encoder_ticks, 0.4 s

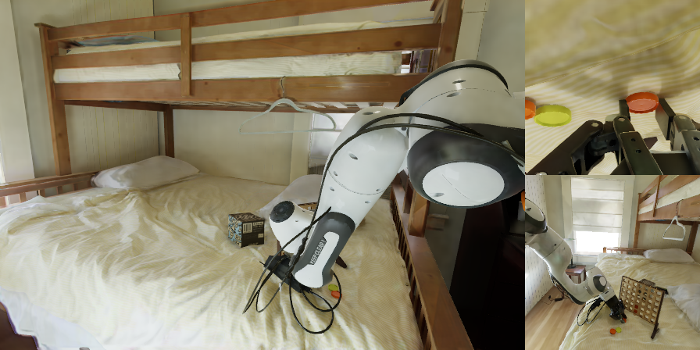R joints 48 57 -46 -113 -1 154 109, 613 -74 103, 9 -60 -79, 100 2 10, 30. Camera 164 592 594, 71 -67 -20, -68 -73 4
2598,2692,1524,763,2039,3803,3290,30

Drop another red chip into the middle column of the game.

2597,2641,1520,728,2080,3816,3298,0
